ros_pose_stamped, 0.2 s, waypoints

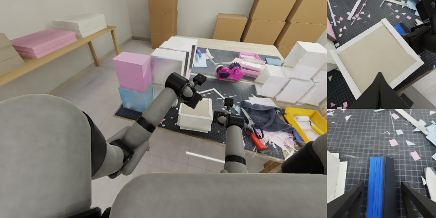R 574 -276 14, 71 -18 -68, -25 -97 0, 58. L 543 -86 164, 45 -47 -76, -72 -69 0, 0. Base. Camera 63 60 604, 70 0 -72, 1 -100 0
right_pose: {position: {x: 0.5739, y: -0.2757, z: 0.0144}, orientation: {x: 0.910, y: -0.116, z: 0.395, w: 0.051}}
right_gripper: {position: 0.0581}
left_pose: {position: {x: 0.5430, y: -0.0862, z: 0.1644}, orientation: {x: 0.863, y: -0.367, z: 0.318, w: 0.138}}
left_gripper: {position: 0.0000}
base: {forward: 0.0000, left: 0.0000, turn_left: 0.000}

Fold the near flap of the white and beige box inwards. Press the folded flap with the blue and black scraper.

right_pose: {position: {x: 0.5702, y: -0.2787, z: 0.0307}, orientation: {x: 0.912, y: -0.121, z: 0.389, w: 0.051}}
right_gripper: {position: 0.0592}
left_pose: {position: {x: 0.5430, y: -0.0861, z: 0.1643}, orientation: {x: 0.863, y: -0.368, z: 0.319, w: 0.138}}
base: {forward: 0.0000, left: 0.0000, turn_left: -0.001}
